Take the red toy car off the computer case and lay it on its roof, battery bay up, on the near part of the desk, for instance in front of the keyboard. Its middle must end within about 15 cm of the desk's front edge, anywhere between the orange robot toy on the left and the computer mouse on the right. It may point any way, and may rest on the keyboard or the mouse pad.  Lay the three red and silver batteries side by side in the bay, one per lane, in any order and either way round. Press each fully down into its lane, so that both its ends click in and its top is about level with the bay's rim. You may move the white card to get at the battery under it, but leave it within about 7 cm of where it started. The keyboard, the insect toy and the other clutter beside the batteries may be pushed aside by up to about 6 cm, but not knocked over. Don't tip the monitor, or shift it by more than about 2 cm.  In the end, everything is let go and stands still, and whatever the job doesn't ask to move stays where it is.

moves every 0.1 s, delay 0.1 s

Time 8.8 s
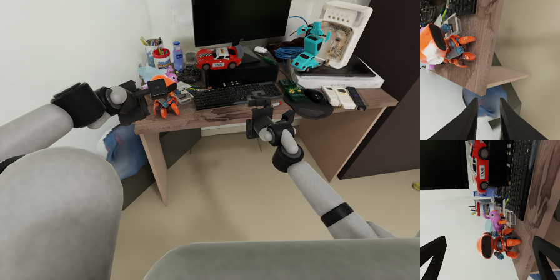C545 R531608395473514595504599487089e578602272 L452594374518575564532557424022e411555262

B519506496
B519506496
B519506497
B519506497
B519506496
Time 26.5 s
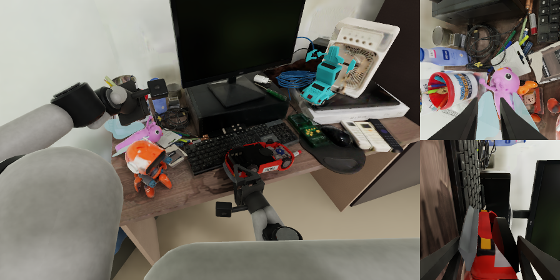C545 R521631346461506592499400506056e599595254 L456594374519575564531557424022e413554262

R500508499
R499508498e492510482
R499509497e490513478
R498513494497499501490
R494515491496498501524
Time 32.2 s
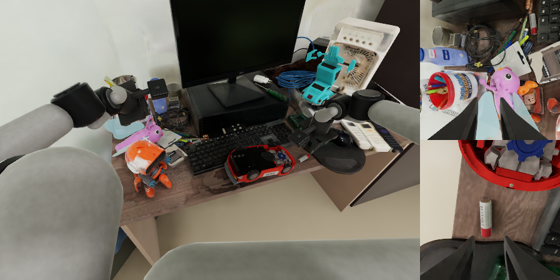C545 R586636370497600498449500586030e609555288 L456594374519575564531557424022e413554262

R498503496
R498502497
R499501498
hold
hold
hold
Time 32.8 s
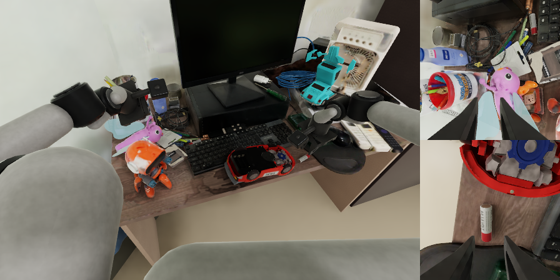C545 R585637370497600497449501586030e609556288 L456594374519575564531557424022e413554262

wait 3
R500508499
R500513498
R501516497
R501514499
R500510501
R500508501
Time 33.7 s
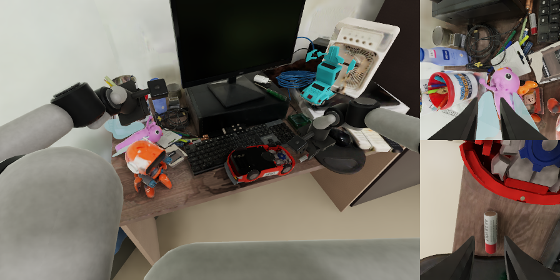C545 R585642368496600497449501586030e608558288 L456594374519575564531557424022e413554262

R500505502
R501505502
R501506502
R501508501
R501505501501500500470
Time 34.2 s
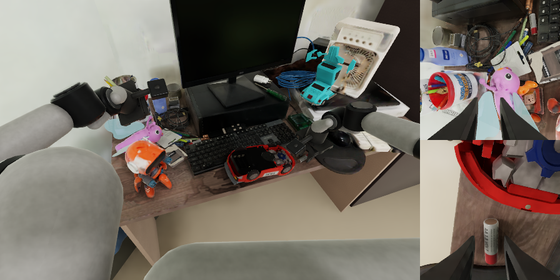C545 R585646368496600497449501586030e607560289 L456594374519575564531557424022e413554262

R501502502501500500470
R501500502501500499484
R501500502501500499488
R502500502500500500488
R501499502500500500488
hold
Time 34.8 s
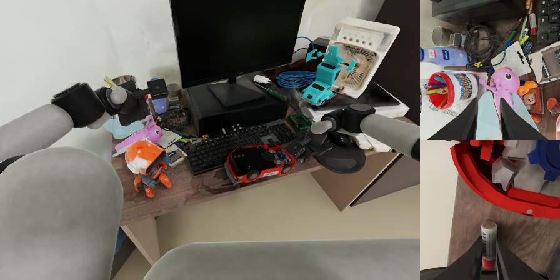C545 R585646368496600497449500586013e607560289 L456594374519575564531557424022e413554262

hold
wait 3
R499487500
R499474500
R492456498501494500490
R489445499502490500490
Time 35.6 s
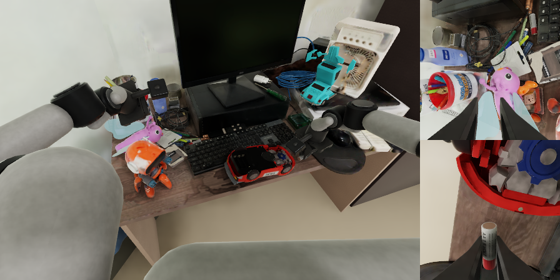C545 R583638368496600498446499584013e609556288 L456594374519575564531557424022e413554262

R477444497502483502490
R471449493502478502490
R464466490502474502490
R461480490502473503490
R459492490502472503490
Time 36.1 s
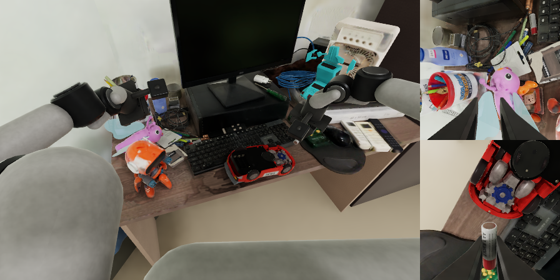C545 R568617365491600501419492558013e611548288 L456594374519575564531557424022e413554262

R456497490502471503490
R455499491503471503490
R458498493503472503490
R458499492503472503490
R455498492503472504490
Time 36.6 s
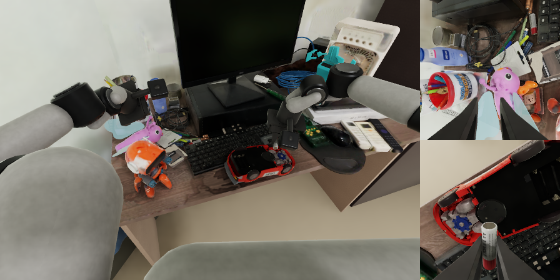C545 R548618360488599499401488511013e603552294 L456594374519575564531557424022e413554262

R455500493503473504490
R457503493502474504490
R465510494502481503490
R471515495501487503490
R483511496500494502490
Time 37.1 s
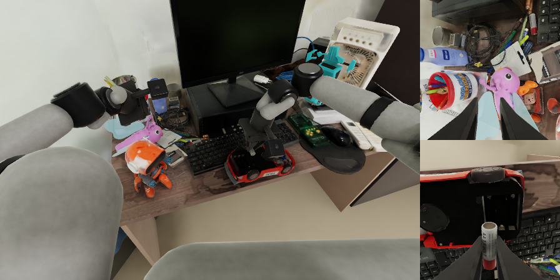C545 R530621357484599498405484472013e593558301 L456594374519575564531557424022e413554262

R493505497
hold
hold
hold
hold
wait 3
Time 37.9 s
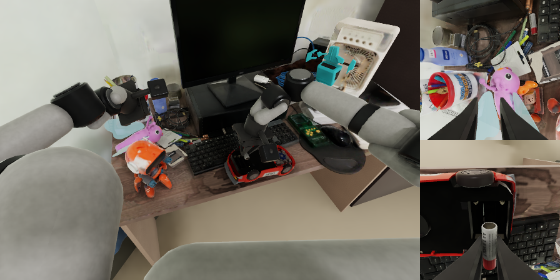C545 R528623356483599497406483470013e590561301 L456594374519575564531557424022e413554262

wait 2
R500505498
R500509497500500501490
R501513495
R501516494500500502490
R501510495
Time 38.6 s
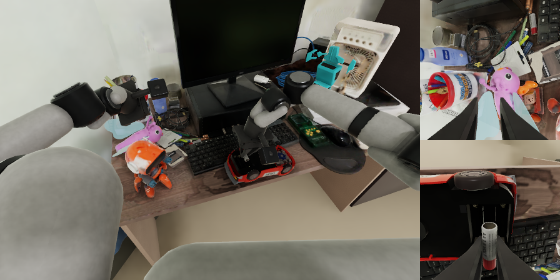C545 R528626355482598498406482470013e591563301 L456594374519575564531557424022e413554262

R501505497
R501502499
hold
hold
hold
hold
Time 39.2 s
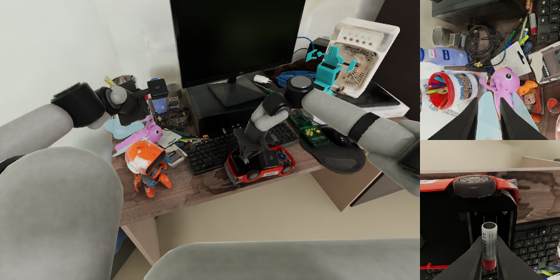C545 R528627355481598498406482470013e591565299 L456594374519575564531557424022e413554262

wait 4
R499503499
R499506498500500499490
R497508497
R496508497499499498490
R496505498499499499514e497497502
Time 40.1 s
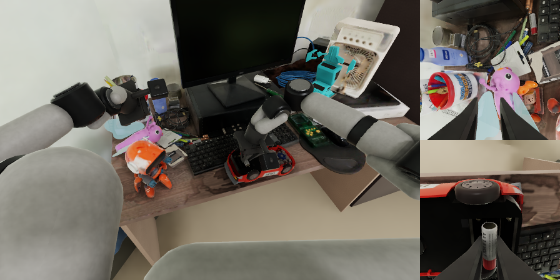C545 R528630354482598498406482470013e591566299 L456594374519575564531557424022e413554262

R498501499500500499507
R500499500501500499505
R500498502
hold
hold
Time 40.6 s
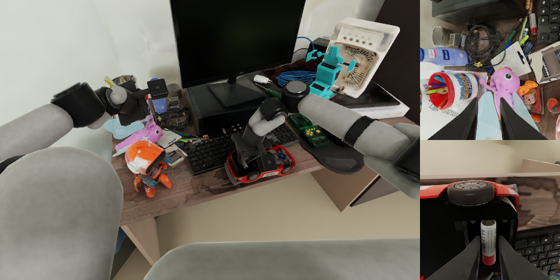C545 R527630353482598497406482470019e591565300 L456594374519575564531557424022e413554262

hold
R502492500
R503483501
R502484503500500500487
R501492505500500500487
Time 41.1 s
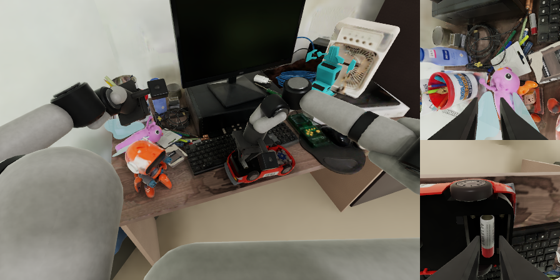C545 R528625354482598498406483470011e591563300 L456594374519575564531557424022e413554262

R498505500
R496512497499500500505
R491514495499499500505
R491514496499500501505
R494511498500500501505
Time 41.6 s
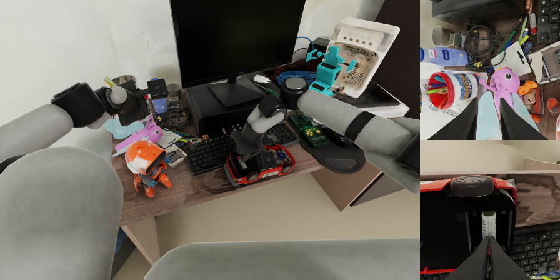C545 R526629354484599498406484469002e590564300 L456594374519575564531557424022e413554262

R497510498500500501505e498502500
R497509498e499499501
R498510497
R500507499
R499505498
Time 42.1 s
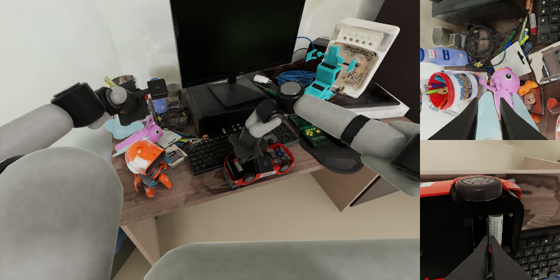C545 R526632354483599499406484469003e589564300 L456594374519575564531557424022e413554262

R500496498
R502488498
R506477500
R513469506
R510479506
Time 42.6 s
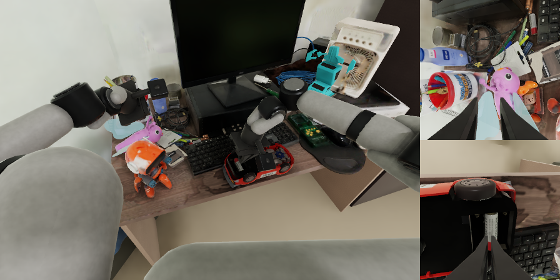C545 R527625354481598497407481470003e591561301 L456594374519575564531557424022e413554262

R505493502
R500502497
R499502497
R499502497
R499502497
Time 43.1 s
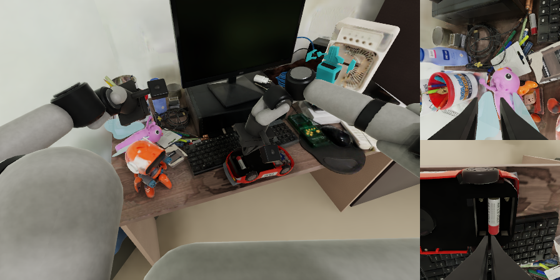C545 R529623356482598499406483470003e592557301 L456594374519575564531557424022e413554262

R499502497
R499501498
hold
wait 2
R514485505500501500509 L512510507493498498500
R529469510501502500509 L525520513486496495500
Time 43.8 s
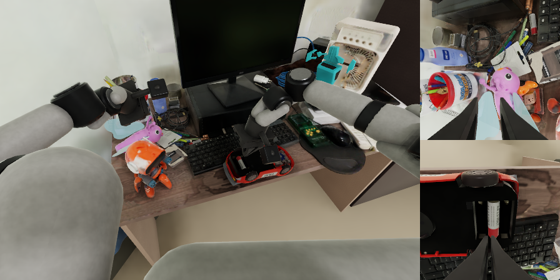C545 R528622354481598496407481469007e594556300 L456596374518577561532554422022e415555265

R547469520504506499520 L534518518485495493500
R554477526507510500515 L534511522488496494500
R554487522506511501523 L533512521487496494500
R553495518505511501516 L534517519486496493500
R553497518506511501524 L535519518485496493500
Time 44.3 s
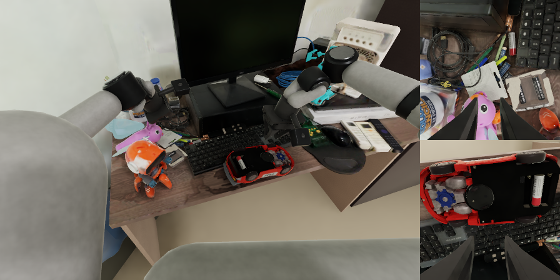C545 R553612364482598507403483482039e603551296 L472608382524589539544526414022e428562283

R553495519506511501516 L535519518485496494500
R554495518506511501524e514494488 L533522516487496495500
R553495519506512501516e512494490 L532524515489497495500
R536495514504509500509 L526528510491498496500
R514496507502504501500 L520529506494499497500
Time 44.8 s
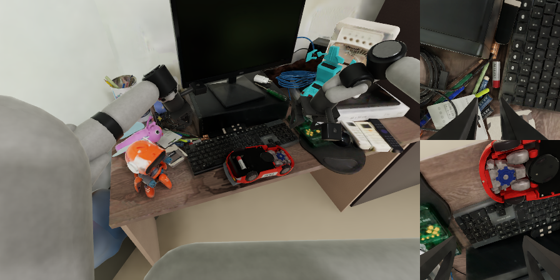C545 R577609373483597520401484497069e609550290 L485622390530593521552502415022e444565297

R500499502 L515527504
R499499502 L510527503
R499499503 L506529501
R500498503e500491501 L504530501
R500499502e500491501 L503518501
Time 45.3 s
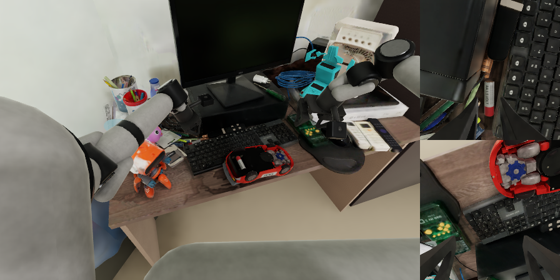C545 R576610373481596520402481497069e610550290 L489635391531593518552500414022e452569300

R502497502 L502506501
R505496503 L500499502
R503499501 L500497503
L500497503
L500498503
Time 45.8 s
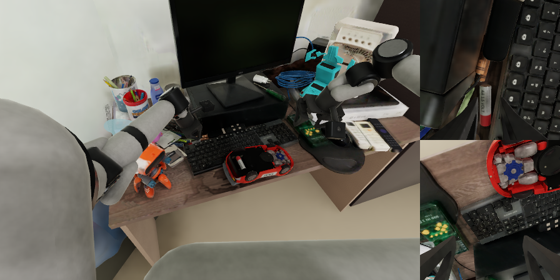C545 R576610373482596520402482497069e610549290 L490638390532593517552498415022e453570299

L500498502
hold
hold
hold
hold
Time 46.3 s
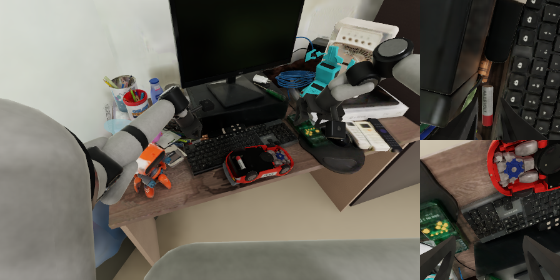C545 R576609373482596520402482497069e610548290 L490637390532593518552499414022e454570300

hold
L500507502
L499512503
L500514502
L500511500
L501510499
L500511498
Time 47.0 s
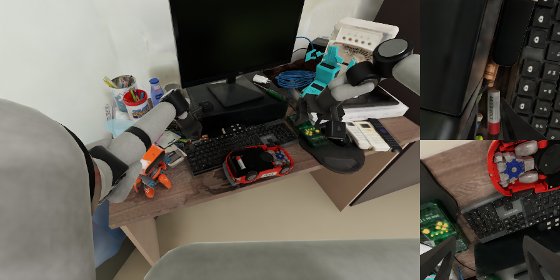C545 R576609373482596520402482497069e610548290 L490641392531593519551501414022e456571300

L500508498
L500508498
L499508499
L499510498
L500508497500500500478
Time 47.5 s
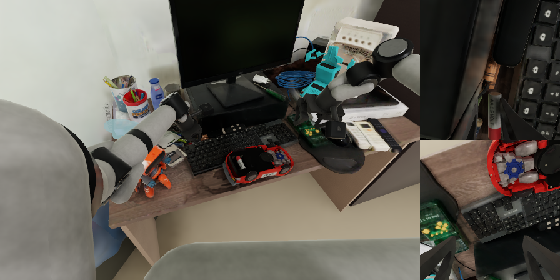C545 R576610373482596520402482497069e610548290 L489643393531593520551501414022e457572300

L500507496499500500478
L500505497499500500488
L500504497499500500488
L499504497499500500488
L499504497
L500504497
L500503498
L500503498
L499503498
L499503498
L499503498
L500503498
L500502498
L500502498
L500502498
L500502498
L500502498
L500502499
L500502498
L501490498
L504478498499501500490
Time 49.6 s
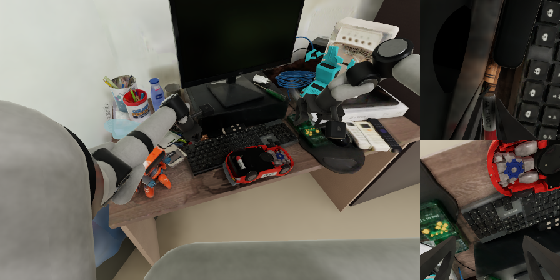C545 R576610373482596520402482497069e610548290 L489644392531593520551501414012e455571300

L508459492499509500490
L512444489500516501490
L514442486500521502490
L512449483500524503490
L515464480499527503490
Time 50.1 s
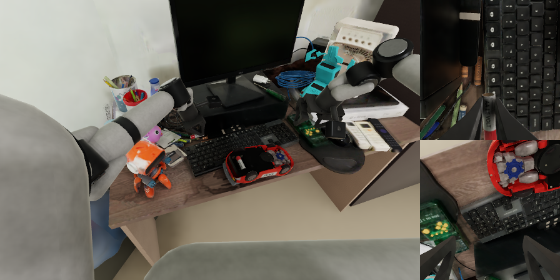C545 R576610373482596520402482497069e610548290 L495625383533594506525498403012e448564299

L517475480499527503490
L518484481499528503490
L518488481500528503490
L518491481500528503490
L518492482500528503490
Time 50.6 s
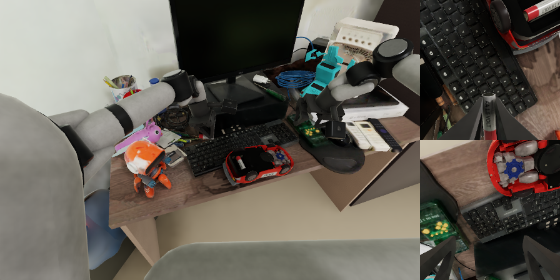C545 R576610373482596520402482497069e610548290 L505621371527595487477493403012e446556300

L519492482500527503490e508481508
L521492481500527503490e511479509
L522489482499528502490
L522488483499528502490
L521491482500528502490
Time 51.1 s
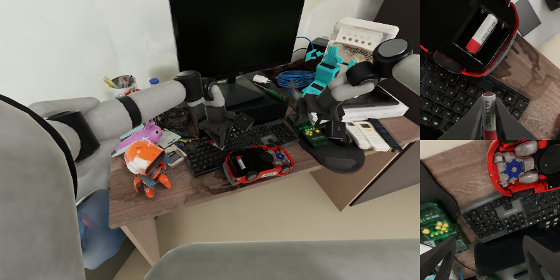C545 R576610373482596520402482497069e610548290 L513620360513595473435488425012e451551303

L521494480500528502490e519482510
L520497481500527503490e522480510
L522496484500525502490
L522501486500520501490
L518511485500517502490e522494506
